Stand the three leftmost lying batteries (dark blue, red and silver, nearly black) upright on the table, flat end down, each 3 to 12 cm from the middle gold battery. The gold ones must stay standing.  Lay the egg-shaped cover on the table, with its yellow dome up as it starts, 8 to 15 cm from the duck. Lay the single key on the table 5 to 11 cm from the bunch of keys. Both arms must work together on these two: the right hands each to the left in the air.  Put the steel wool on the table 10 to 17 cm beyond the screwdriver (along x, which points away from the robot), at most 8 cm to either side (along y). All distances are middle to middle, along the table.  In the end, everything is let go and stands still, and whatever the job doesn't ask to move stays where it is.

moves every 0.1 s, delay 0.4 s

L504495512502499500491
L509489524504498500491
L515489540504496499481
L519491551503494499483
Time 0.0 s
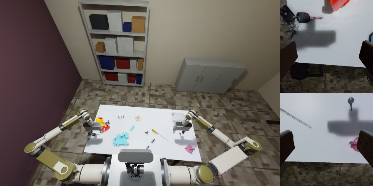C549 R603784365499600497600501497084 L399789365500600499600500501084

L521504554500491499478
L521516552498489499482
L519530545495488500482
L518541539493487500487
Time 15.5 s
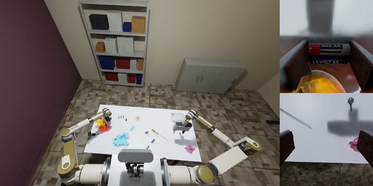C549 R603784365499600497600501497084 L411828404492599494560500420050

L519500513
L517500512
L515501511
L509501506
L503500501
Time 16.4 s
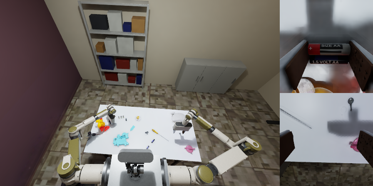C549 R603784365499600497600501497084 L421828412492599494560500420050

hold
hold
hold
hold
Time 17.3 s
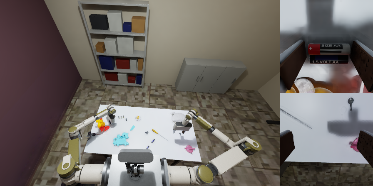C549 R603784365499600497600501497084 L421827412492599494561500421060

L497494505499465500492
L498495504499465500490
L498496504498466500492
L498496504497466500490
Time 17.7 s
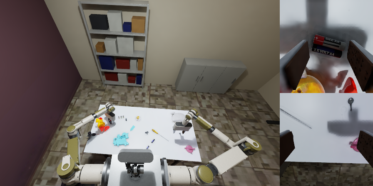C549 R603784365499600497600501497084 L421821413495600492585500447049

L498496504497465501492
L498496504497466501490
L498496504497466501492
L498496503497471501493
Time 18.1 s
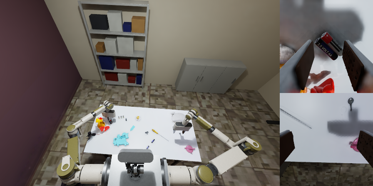C549 R603784365499600497600501497084 L420820414501599488600499498035

L498497502497477501494
L499498502498488501500
hold
hold
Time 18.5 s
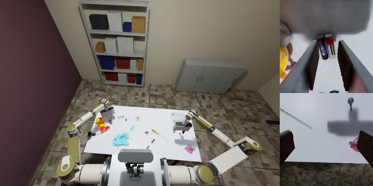C549 R603784365499600497600501497084 L419818416506599485588502548023

hold
hold
L497506504501501499500
L494512508
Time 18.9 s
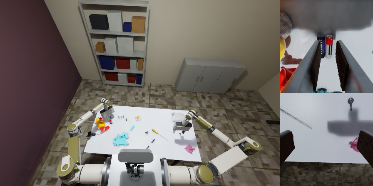C549 R603784365499600497600501497084 L418817416507598484579504561019

L493517508
L495519507
L498516504
L500514501
L501508498
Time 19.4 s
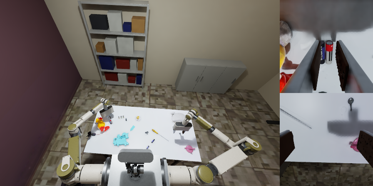C549 R603784365499600497600501497084 L417820419508598484580503561019

L502504496
L504501494
L506500492
L505500492
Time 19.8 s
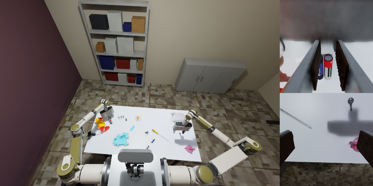C549 R603784365499600497600501497084 L416826420508598484580503561019

L505501492
L504500494
L503500496
hold
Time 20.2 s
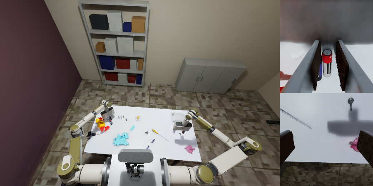C549 R603784365499600497600501497084 L418827417508598484580503560019

hold
hold
hold
L500500500500500500490
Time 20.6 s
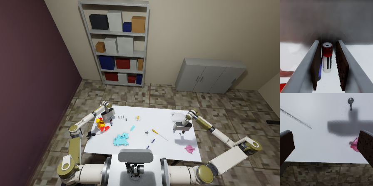C549 R603784365499600497600501497084 L420827415508598484580503560019

L499500500500500500490
L499500500500500500495
hold
hold
L499488502500500500505
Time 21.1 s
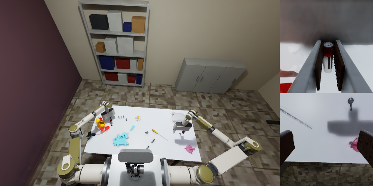C549 R603784365499600497600501497084 L420827415508598484580503560014

L498476504
L498472505
L498471504
L499483503
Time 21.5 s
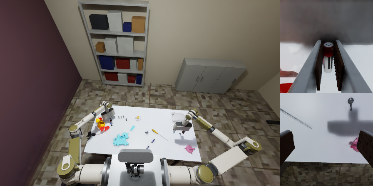C549 R603784365499600497600501497084 L420826415508598484580503560013

L499495502
hold
hold
L504499499503505507500
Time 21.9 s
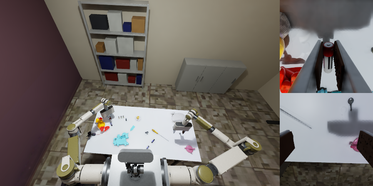C549 R603784365499600497600501497084 L419816417508598484580503560013

L506498497506510515500
L513496496511514520500
L514495497515516523500
L516495496520514522500
L519495494523512519500
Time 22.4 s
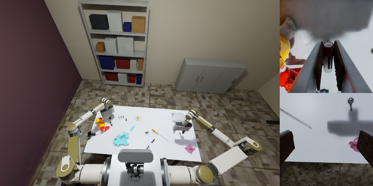C549 R603784365499600497600501497084 L419815417499599488582508557013

L520495493527509516500
L521494493530505512500
L522495491530499509500
L522496490531495506500
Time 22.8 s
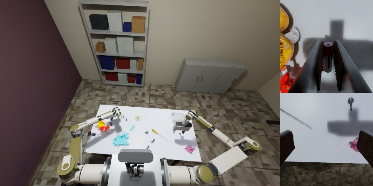C549 R603784365499600497600501497084 L424812416467593517587523544013

L522498490531493505500
L519500491530490505500
L518504492526488510500
L516508492522487514500
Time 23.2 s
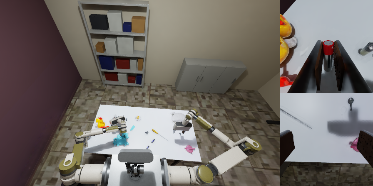C549 R603784365499600497600501497084 L432808414452568555584517552013

L512518494512492509500
L506527496503497505500
L501521498
L499514499
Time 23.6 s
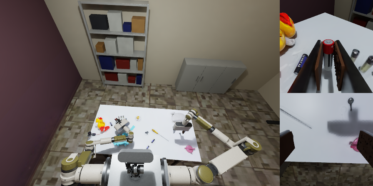C549 R603784365499600497600501497084 L438808411435533568573501569013

L500508500
hold
hold
hold
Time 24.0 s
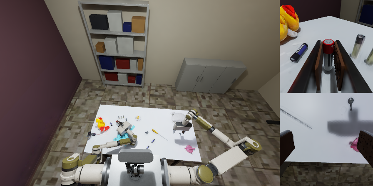C549 R603784365499600497600501497084 L440817409429523567569501573013

L500499499500499500519
L501499499500499500519
L502500500500500499506
hold
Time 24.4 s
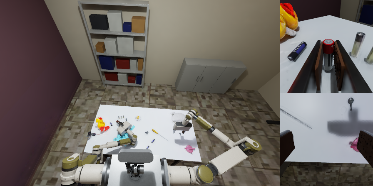C549 R603784365499600497600501497084 L440818410429523567569501573013

hold
hold
hold
L507492492
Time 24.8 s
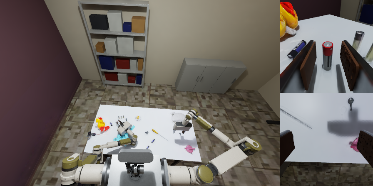C549 R603784365499600497600501497084 L441818409429524566569501573032

L515485485
L516475486497504496500
L512467488494508492500
L498479497483512491500
L485494504472515493500
L477498508468513498500
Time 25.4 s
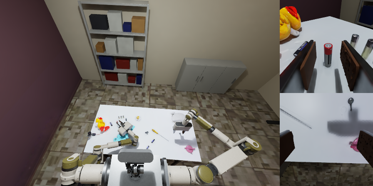C549 R603784365499600497600501497084 L445813405430525567569500572032

L475500509467511502500
L474501509467508502500
L474501509466506501500
L475500509467501497500
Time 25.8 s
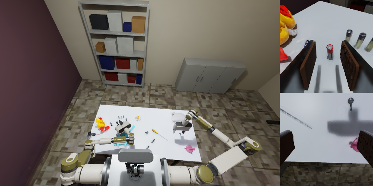C549 R603784365499600497600501497084 L444807404446554565581513557032

L475500510467496493500
L477500509470491487495
L479500509473486483495
L480501508477484479500
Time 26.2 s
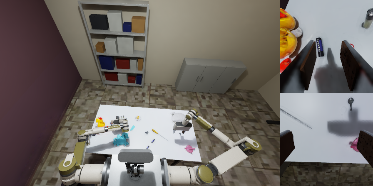C549 R603784365499600497600501497084 L434809406452581534587538532032

L483501507481481476500
L484502506486481475500
L486505505489480474500
L491512500492485481500
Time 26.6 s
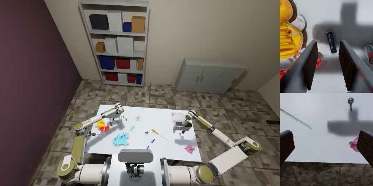C549 R603784365499600497600501497084 L424811409470595488591532528028

L496517497495490488500
L499511497497495494500
L499503499
hold
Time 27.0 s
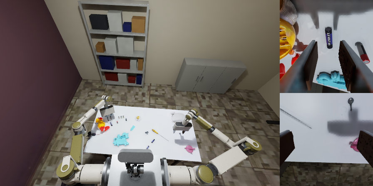C549 R603784365499600497600501497084 L420812411509594467589508546028

hold
hold
hold
L503508498501500500495
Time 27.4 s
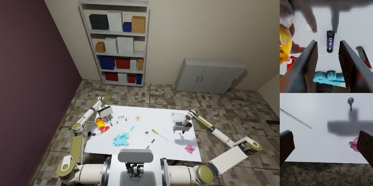C549 R603784365499600497600501497084 L418817410522590464584501554027

L506517496501500500495
L507518494
L505517494
L504514495
L503512495
L502506497
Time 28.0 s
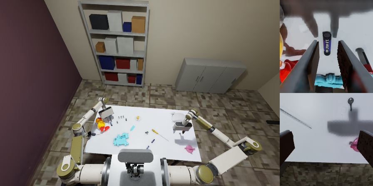C549 R603784365499600497600501497084 L420821409522591465584500554023

hold
hold
hold
L499500500500500500486
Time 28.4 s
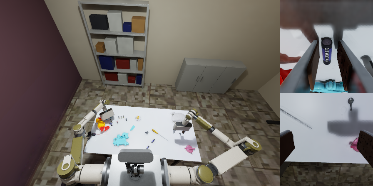C549 R603784365499600497600501497084 L421826408522591465584500554023

L500500500500500500486
L500500500500500500495
hold
hold
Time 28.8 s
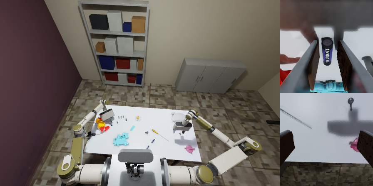C549 R603784365499600497600501497084 L421826407522591464584500554019

L500500500500500500505
L498489504
L495479508
L493475510
L493475510
L497485506
L500496502
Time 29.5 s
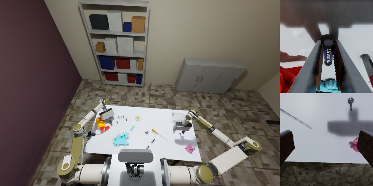C549 R603784365499600497600501497084 L421824408522591464584500554013

hold
hold
hold
L505497495502507503500
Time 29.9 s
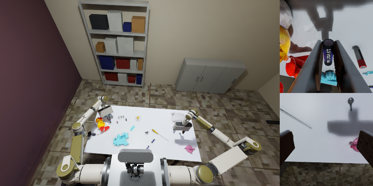C549 R603784365499600497600501497084 L419815412522591465584500554013

L511494490504514507500
L517492486509520511500
L520490485513525514500
L520490486517526515500
L520491489520524514500
L520492491524521512500
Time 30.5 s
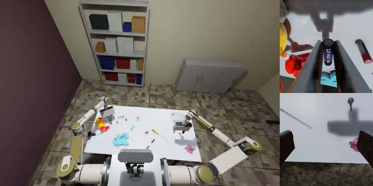C549 R603784365499600497600501497084 L423814408510594467591505541013

L522493492527519510500
L524494493529514505500
L525496495531509501500
L524498499532502497500
